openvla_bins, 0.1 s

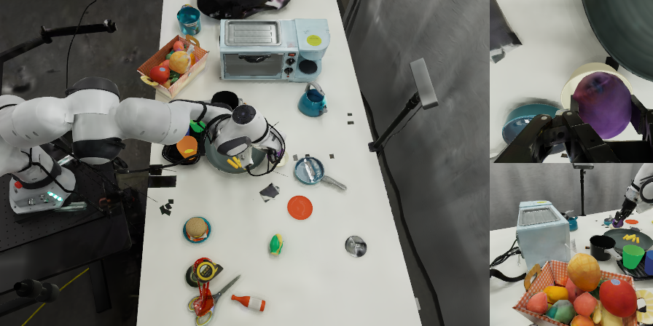R 115 -34 1304, 35 32 88, -30 -85 43, 52. Camera 1207, 1 -46 -89

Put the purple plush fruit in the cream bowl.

128 129 129 128 128 128 39
